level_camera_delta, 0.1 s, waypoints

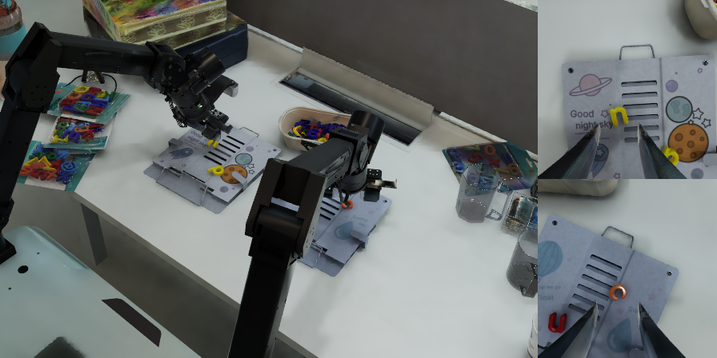R 162 986 978, 11 87 47, 98 -3 -18, 42. L -119 999 1169, 26 92 31, 76 1 -65, 41. Camera 1054, 0 70 72, 100 -1 0

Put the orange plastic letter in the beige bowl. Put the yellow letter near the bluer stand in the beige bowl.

R498507505493496504499 L499498500501500500499
